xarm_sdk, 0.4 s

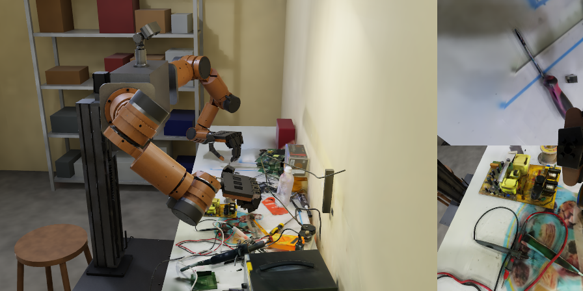R 356 -115 89, -19 41 -89, -86 37 35, 47, tips -94 -72 150, -115 -135 145, -81 -144 148, -37 -90 43, -19 -109 35. L 259 399 76, 9 -37 -92, 99 10 5, 41, tips -96 76 147, -97 118 153, -72 134 149, -37 90 42, -18 109 35. Camera 435 -1776 951, -10 93 -34, 99 11 0
right.set_servo_cartesian([356.5, -114.7, 88.7, 158.3, 16.1, -119.9])
right.set_gripper_position(264)
right.move_thumb(-93.9, -72.2, 150.4)
right.move_index(-114.6, -135.3, 145.4)
right.move_middle(-80.9, -143.6, 147.7)
right.move_ring(-37.0, -90.3, 42.9)
right.move_little(-18.8, -109.0, 35.1)
left.set_servo_cartesian([258.8, 399.3, 76.3, 176.8, 22.2, 94.6])
left.set_gripper_position(230)
left.move_thumb(-95.8, 76.1, 147.1)
left.move_index(-97.1, 118.2, 152.9)
left.move_middle(-72.3, 133.9, 149.2)
left.move_ring(-37.1, 90.5, 41.9)
left.move_little(-18.4, 109.0, 34.7)

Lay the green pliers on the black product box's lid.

right.set_servo_cartesian([324.2, -26.1, 122.5, 139.2, 31.2, -121.0])
right.set_gripper_position(248)
right.move_thumb(-93.6, -72.2, 150.3)
right.move_index(-114.7, -135.4, 145.3)
right.move_middle(-81.1, -143.8, 147.6)
right.move_ring(-37.0, -90.3, 43.2)
right.move_little(-19.1, -109.2, 34.6)
left.set_servo_cartesian([258.8, 399.3, 76.0, 176.9, 22.2, 94.6])
left.set_gripper_position(228)
left.move_thumb(-95.7, 76.2, 147.1)
left.move_ring(-37.1, 90.6, 42.2)
left.move_little(-18.7, 109.3, 34.3)
